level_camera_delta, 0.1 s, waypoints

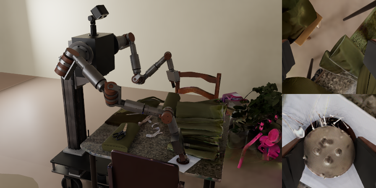R 237 863 1337, 32 94 -5, -18 1 -98, 46. L 297 746 2224, 26 96 -8, 33 -17 -93, 72. Camera 900, 0 34 94, 100 0 0

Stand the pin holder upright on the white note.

R500501500500499500520 L500499500500500500500
